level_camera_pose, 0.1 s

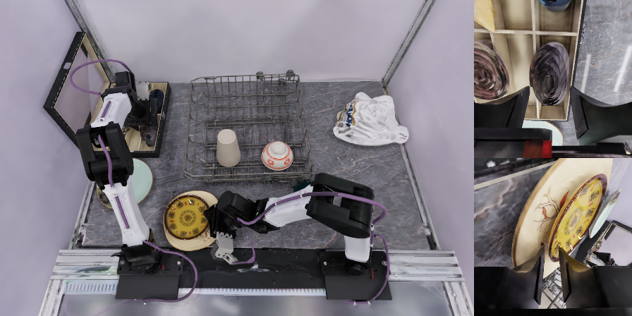R -123 923 317, -73 68 3, -68 -74 2, 22. L -365 878 647, 0 91 41, 100 0 -1, 63. Camera 950, -3 87 50, 100 4 0
R469731329427568503432426502022 L409719412500591541600500499063

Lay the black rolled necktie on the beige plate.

R469732328428569503431428503022 L409724413501592540600500497062
